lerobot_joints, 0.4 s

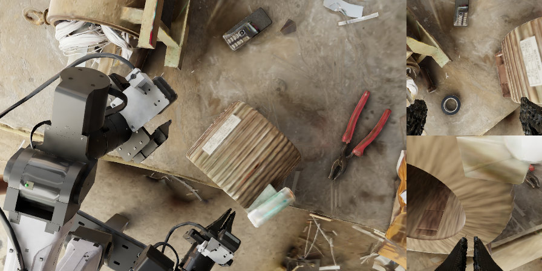R joints 80 93 40 -32 70 86, 198 -6 102, 93 -14 -33, -16 -99 -2, 9. L joints 12 76 88 -70 19 28, 311 218 295, 55 -22 -80, -37 -93 0, 79. Camera 285 122 967, 4 0 -100, 47 -88 2
{"right_j1.pos": 80.2, "right_j2.pos": 92.5, "right_j3.pos": 39.5, "right_j4.pos": -32.1, "right_j5.pos": 70.0, "right_j6.pos": 85.9, "right_grip.pos": 9, "left_j1.pos": 11.8, "left_j2.pos": 75.8, "left_j3.pos": 88.1, "left_j4.pos": -69.9, "left_j5.pos": 19.5, "left_j6.pos": 27.6, "left_grip.pos": 84}

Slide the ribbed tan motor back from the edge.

{"right_j1.pos": 80.5, "right_j2.pos": 92.9, "right_j3.pos": 39.6, "right_j4.pos": -33.0, "right_j5.pos": 73.4, "right_j6.pos": 86.2, "right_grip.pos": 9, "left_j1.pos": 11.8, "left_j2.pos": 75.8, "left_j3.pos": 88.1, "left_j4.pos": -69.9, "left_j5.pos": 19.5, "left_j6.pos": 27.6, "left_grip.pos": 84}
